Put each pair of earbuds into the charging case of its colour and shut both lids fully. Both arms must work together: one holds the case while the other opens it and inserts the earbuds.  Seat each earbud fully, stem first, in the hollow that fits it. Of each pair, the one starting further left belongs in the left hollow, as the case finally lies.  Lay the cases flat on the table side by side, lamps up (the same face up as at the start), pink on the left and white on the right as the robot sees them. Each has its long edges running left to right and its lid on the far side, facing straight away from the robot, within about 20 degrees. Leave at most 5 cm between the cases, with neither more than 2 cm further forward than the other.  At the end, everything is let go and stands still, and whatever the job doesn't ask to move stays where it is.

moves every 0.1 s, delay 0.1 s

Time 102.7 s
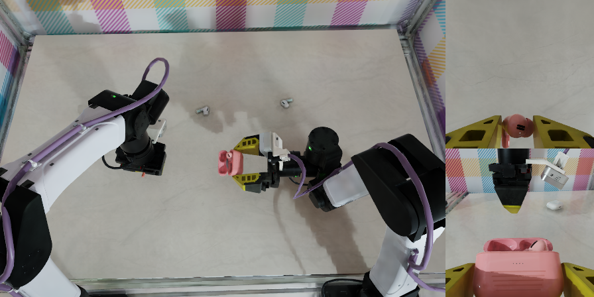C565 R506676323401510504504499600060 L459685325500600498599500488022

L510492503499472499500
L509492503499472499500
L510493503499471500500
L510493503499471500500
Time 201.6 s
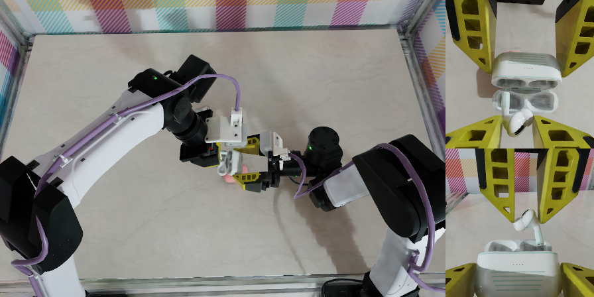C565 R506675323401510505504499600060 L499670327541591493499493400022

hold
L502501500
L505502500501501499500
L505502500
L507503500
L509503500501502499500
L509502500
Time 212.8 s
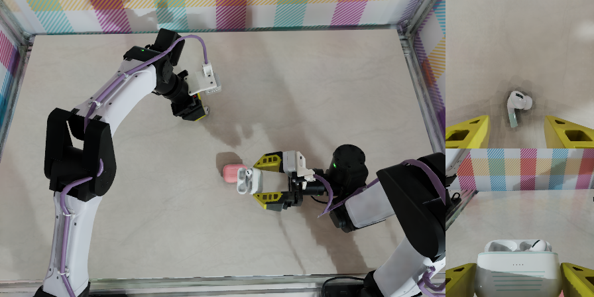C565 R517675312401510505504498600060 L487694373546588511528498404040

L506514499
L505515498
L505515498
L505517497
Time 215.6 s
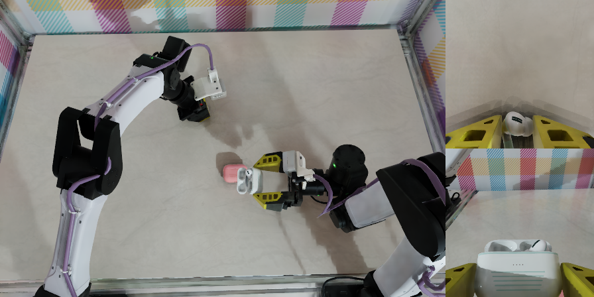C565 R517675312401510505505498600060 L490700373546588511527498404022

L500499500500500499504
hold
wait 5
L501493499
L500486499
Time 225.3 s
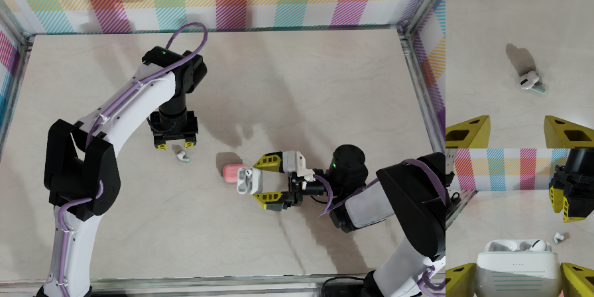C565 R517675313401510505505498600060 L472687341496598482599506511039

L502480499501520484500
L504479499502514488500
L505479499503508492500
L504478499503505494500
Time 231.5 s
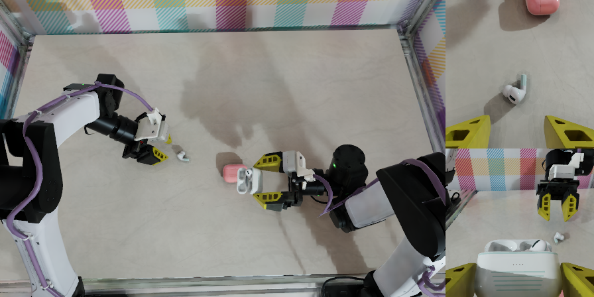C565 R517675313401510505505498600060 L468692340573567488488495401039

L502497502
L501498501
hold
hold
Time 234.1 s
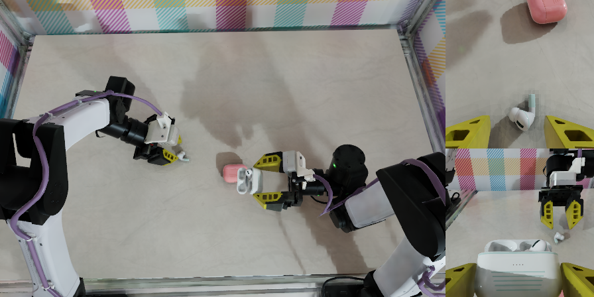C565 R517675313401510505505498600060 L474694341575566491486502401039

L503520496495501501500
L503520495495501501500
L503519495495501501500
L503515496496501501500
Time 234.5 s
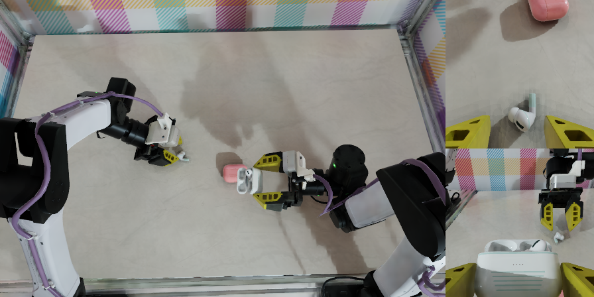C565 R517675313401510505505498600060 L474696341575566490486501401039

L502508498
L501503500
hold
hold
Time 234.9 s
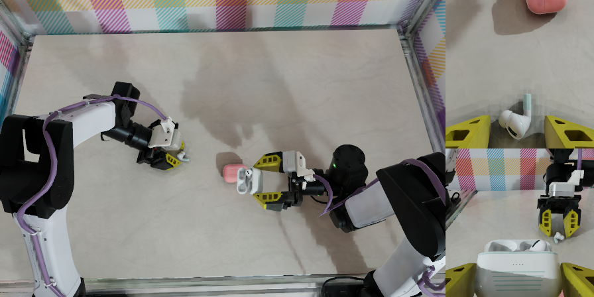C565 R517675313401510505505498600060 L475699340574566488485498401039

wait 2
L499500501500500500494
L499500501500500500494
L500500501500500500488
L499500501500500500488
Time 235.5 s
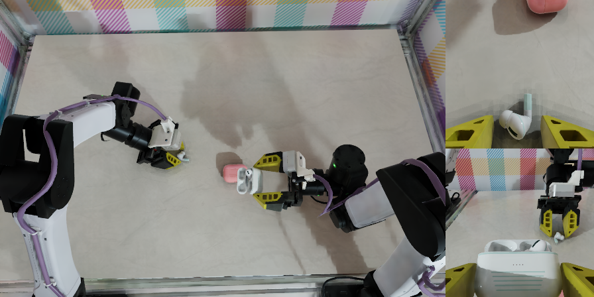C565 R517675313401510505505498600060 L475699340574566488485498401032

L499500501500500500488
L499499501500500501488
L499500501500500501488
L499500501500500501494
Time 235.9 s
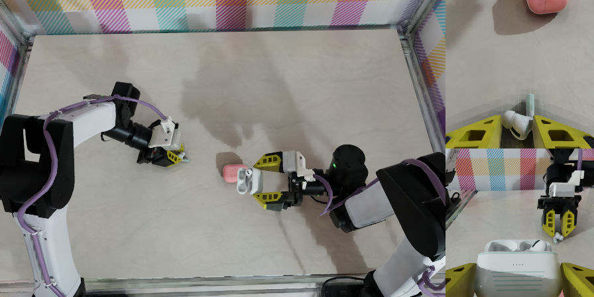C565 R517675313401510505505498600060 L475699340575565488485498401022

L499499501500500501494
L499499500500500501494
L499500499500500501504
hold
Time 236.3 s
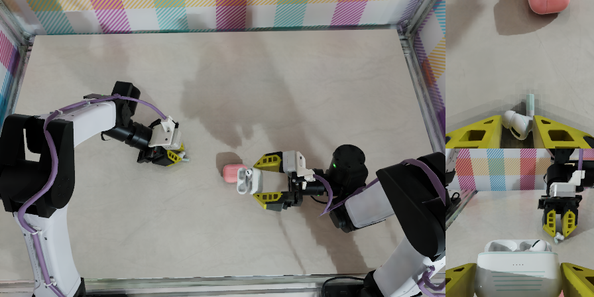C565 R517675313401510505505498600060 L475699340575566488485498401022

hold
L499494499
L499488499
L499477499
L500466500
L505456494500498505500
L511448488499497509500
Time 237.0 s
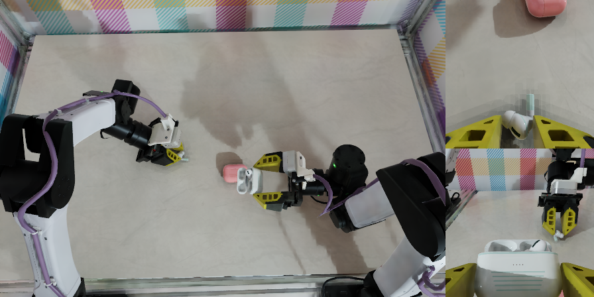C565 R517675313401510505505498600060 L474697340573566486486495401022

L511454488500498508500
L514457484499496511500
L513462480498493515500
L510467482498493515500
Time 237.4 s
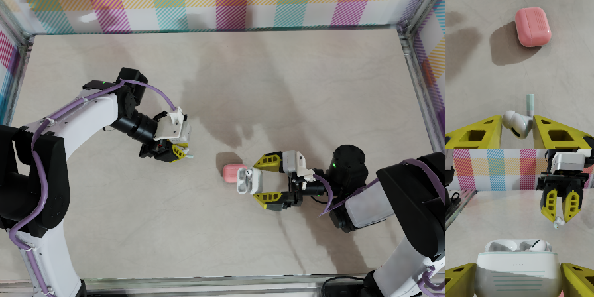C565 R517675313401510505505498600060 L479686336567573486487492401022

L513462480500492515500
L513461481501490515500
L510463483502490514500
L513459482504489513500
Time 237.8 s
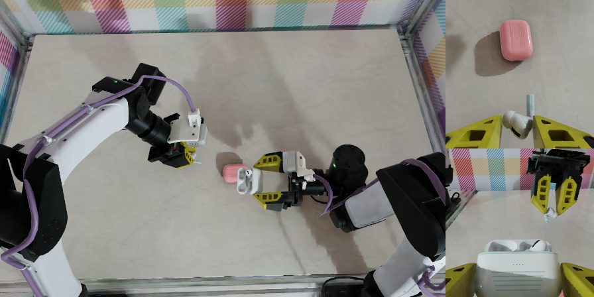C565 R517675313401510505505498600060 L484680331557581486492488401022

L513458482505487513500
L512459482506487513500
R490500511 L506467489506489509500
R481500520 L499477497505491505500
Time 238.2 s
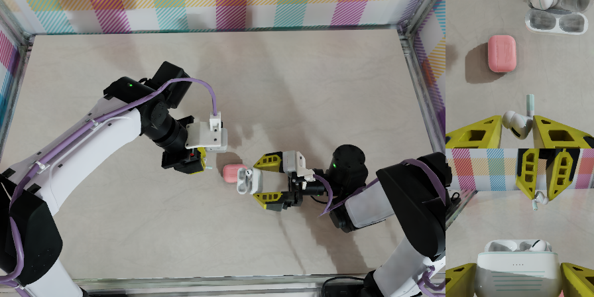C565 R517675313401510505505498600060 L492669323545589491501489401022

R481500522 L494486502504493502500
R480500522 L499491505504496500500
R483502519497501500490 L505493505505499499500
R482502520497501500490 L509495504506501498500
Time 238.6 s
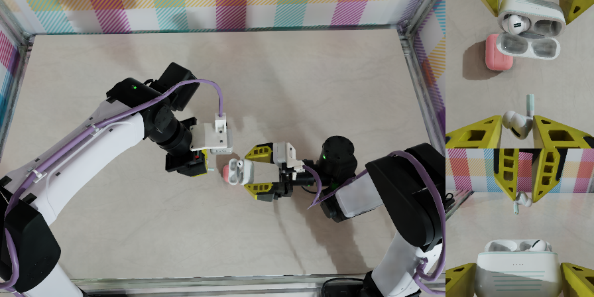C565 R511675318401509504504495600060 L492668322542590492506489401022

R484503518496501499490 L510496505506501498500
R489503513496502499490 L510496506506501498500
R493504508495502499490 L511498506505501498500
R496506504495501499490 L511500508505501498500
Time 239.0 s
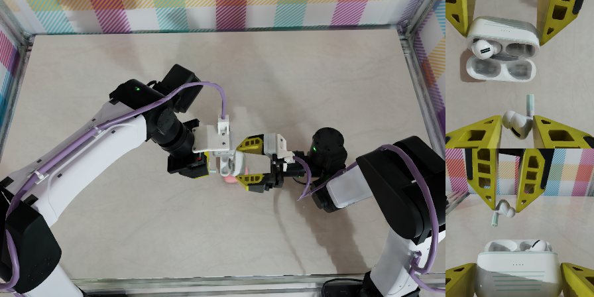C565 R508674322400509504504494600060 L493668320542591492504489401022

R496505503495501499490 L513501508505501497500
R496503503496501499490 L514502509506501497500
R496503503496501499490 L515501510506502497500
R497502503497500499490 L515502509506502497500
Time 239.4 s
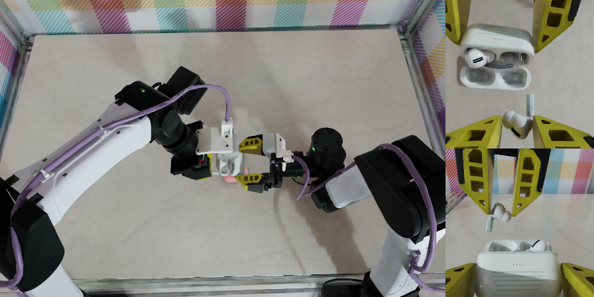C565 R507675323401509505504496600060 L495670320541591491503489401022

R498502502 L513501510506501497500
R499502501 L511498511506500497500
R500502500 L509496511506500497500
L508496510506500497500
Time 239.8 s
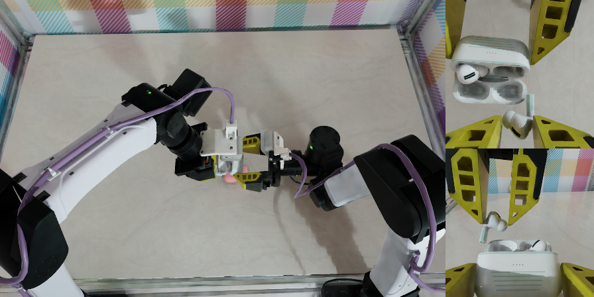C565 R507675323401510505504498600060 L496671320541591490501489401022

L508496510506500497500
L508496510506500497500
L507496509505500497500
L505496506504500498500
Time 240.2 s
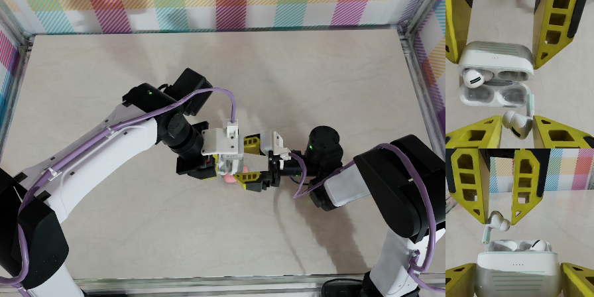C565 R507675324401510505505499600060 L497671321542590492501491400022

L502497504
L501498502
L500498501
hold
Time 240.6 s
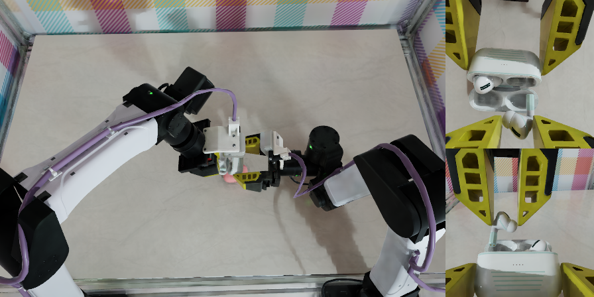C565 R507675324401510505505499600060 L498671322543590495501494400022

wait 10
L502500499
L504500499501501499500
L506501499
L507502500
L508502501502502499500
L509503502
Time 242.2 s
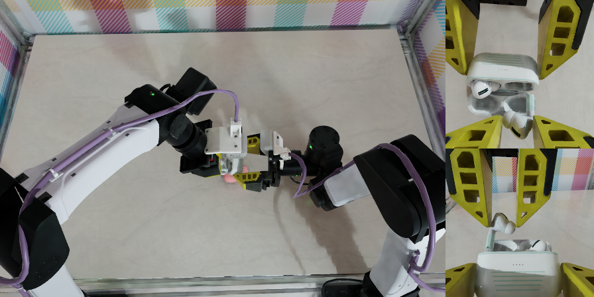C565 R507675324401510505505499600060 L499670322543590495500494400022

L508503502
L506504503
L503505503
L502505503
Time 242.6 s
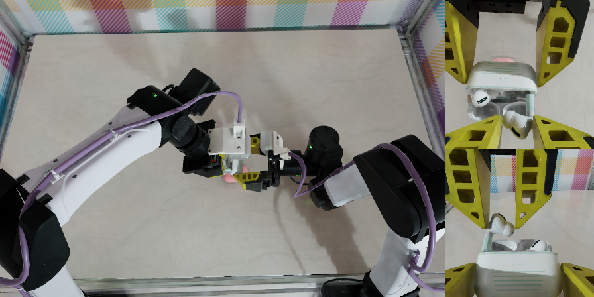C565 R507675324401510505505499600060 L501670322544590496499496400022

L502505503
L502505503
L502505502
L502505502
L501505501
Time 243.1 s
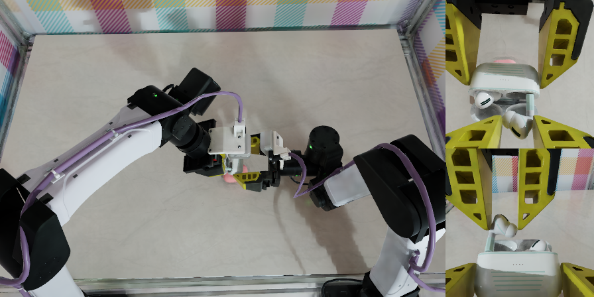C565 R507675324401510505505499600060 L501670322545589496499496400022

L501503500
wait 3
L501500497
L502501495499501500500
L501501495
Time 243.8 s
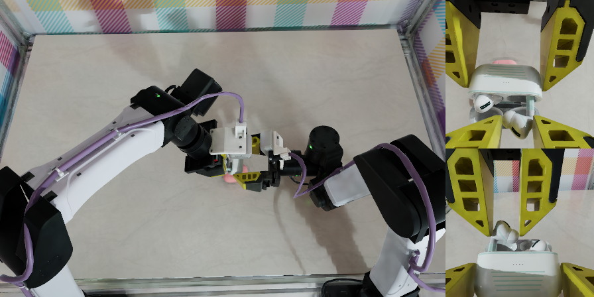C565 R507675324401510505505499600060 L502671323544590496499496400022

L500501496
L503502496499502499500
L506502496
L506502496500502499500
L508503497500502498500
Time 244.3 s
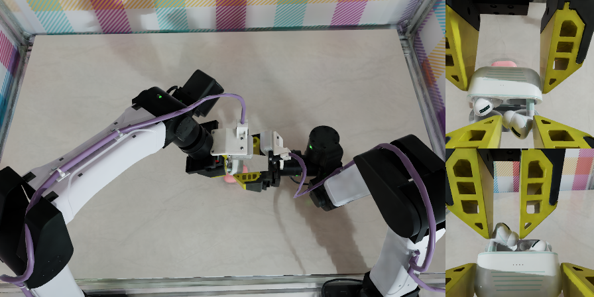C565 R506675323401510504504499600060 L502671322544590496498497400022

L509502498501503498500
L509502498501502498500
L508502498500502497500
L505501498
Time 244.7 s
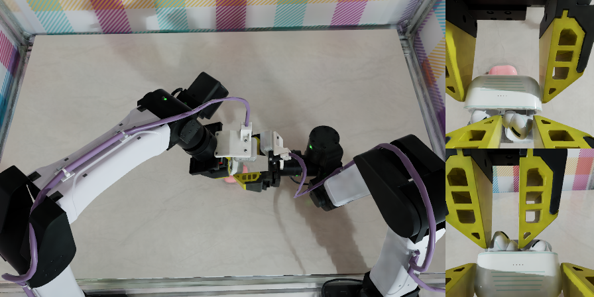C565 R506675323401510504504499600060 L504672322544590496497498400022

L503500498
L503500498
L503500498
L503500498
L503500498
L502501498
L502501498
L502501498
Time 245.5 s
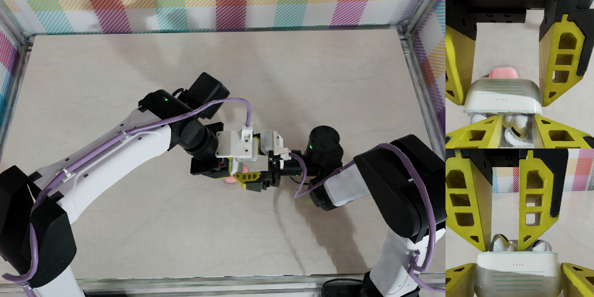C565 R506675323401510505504498600060 L505672322544590497496498400022

L501500498
L501501498
L501500498
L501500498
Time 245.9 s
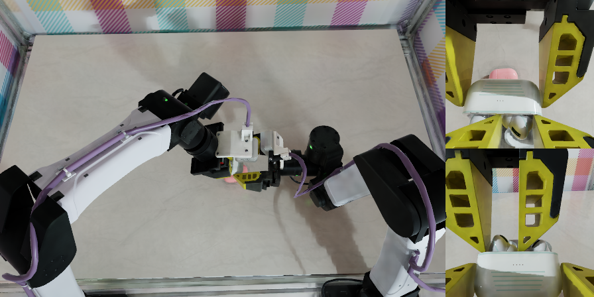C565 R507675324401510505504498600060 L505672322545589497496498400022

L501500498
L501500498
hold
L501500498
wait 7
L501500499500501500514
L501500499500501500507
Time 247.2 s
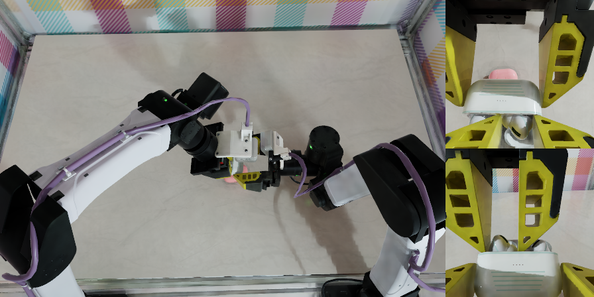C565 R507675324401510505505499600060 L505672322546589496496498400024

L500500499
hold
hold
hold
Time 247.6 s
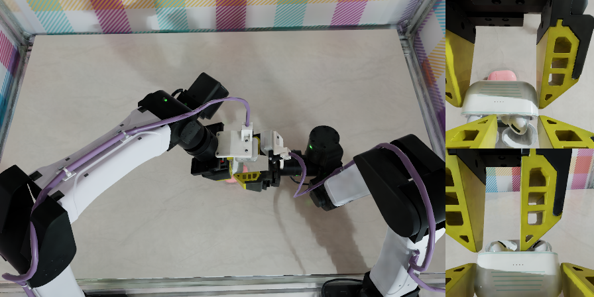C565 R507676324401511505505499600060 L505672322546589496496497400029

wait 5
L494497500
L489494501
L479492502500499497500
L470491503498498494500
L470495505497497486500
L474496509498496480500
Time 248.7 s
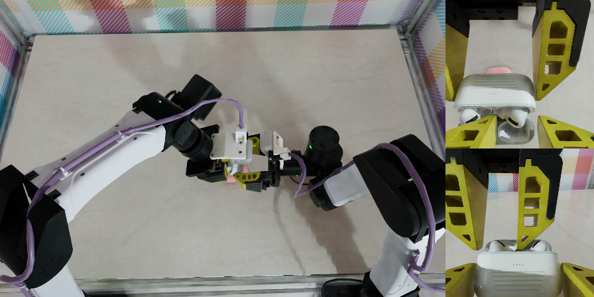C565 R506676323401511505505499600060 L502673321550586492494494400029

L480501510500496477500
L484506511501497476500
L489503513504498473500
L491497517507499470500
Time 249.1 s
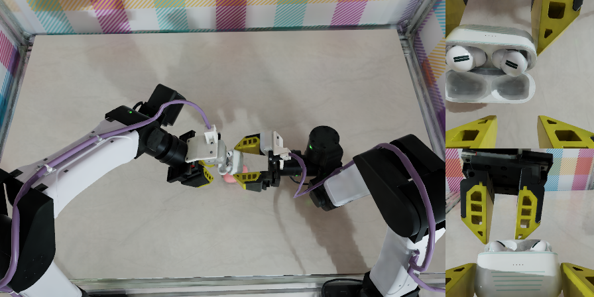C565 R506675324401510505505499600060 L495679320564576489497488401029

L498495518508499472500
L504495518509500477500
L507495515508500484500
L507498513505499490494
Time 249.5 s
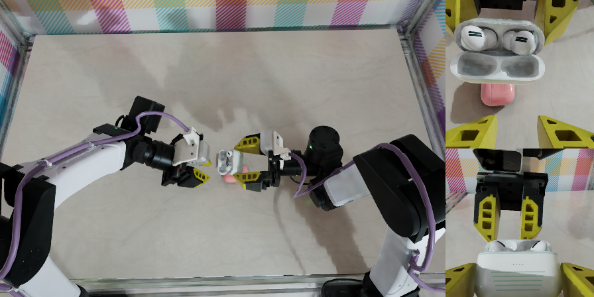C565 R506675324401510505505498600060 L494681322582556491494493400029

L506501509502498495494
L505502508500497498488
L505505506499496500488
L505506505498496501489
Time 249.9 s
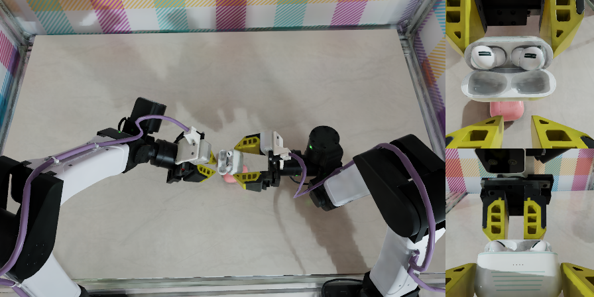C565 R506675324401510505505498600060 L497681324586550493492499400017

L504508505498496501492
L502507506498495502494
L499507506497495502495
L497505507497495503500
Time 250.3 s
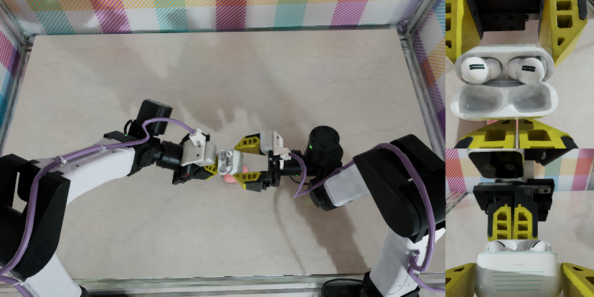C565 R506675324401510505505498600060 L500682324587549492491499400000

L495505507498495503500
L495505507498495503500
L495505507498495503504
L495505507498495503500
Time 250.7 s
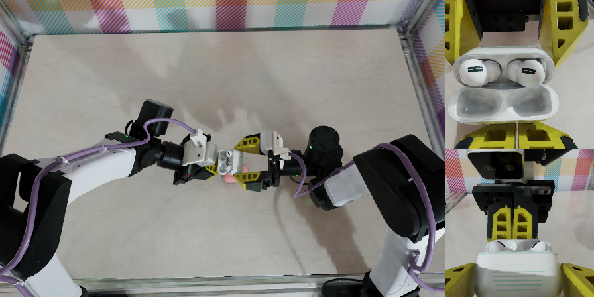C565 R506675324401510505505498600060 L500682324587549492491499400000

L495505507498496503500
L495505506499496503500
L496504505500497503500
L497502504
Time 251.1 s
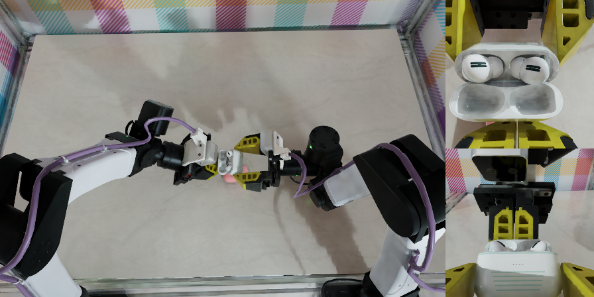C565 R506675324401510505505498600060 L500682324587550493493497400000

L497501503
L498500502
L498499502
hold
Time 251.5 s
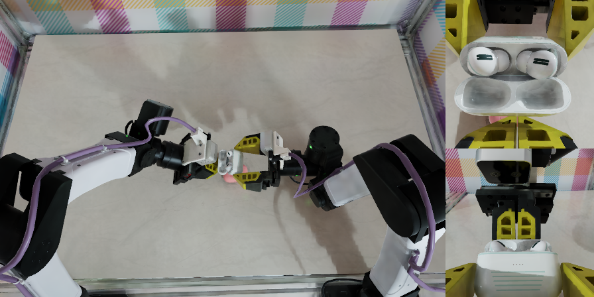C565 R506675324401510505505498600060 L499683325586551494495497400000

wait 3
L501495500
L502491500500502501500
L502486501
L503482502
